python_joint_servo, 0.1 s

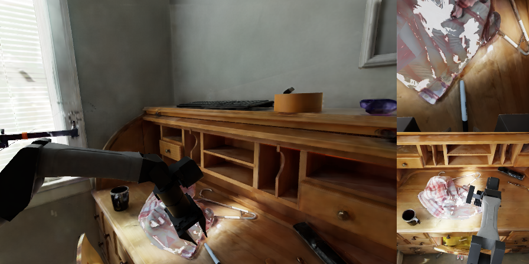R joints -15 139 124 -47 -11 -86, 562 -158 80, 48 6 -87, 85 -29 45, 31. Camera 256 -534 467, 63 76 -18, 77 -64 -3
arm.servo_j([-0.254, 2.430, 2.156, -0.821, -0.184, -1.501])
arm.gripper.move(0.031)

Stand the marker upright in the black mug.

arm.servo_j([-0.263, 2.458, 2.188, -0.824, -0.141, -1.545])
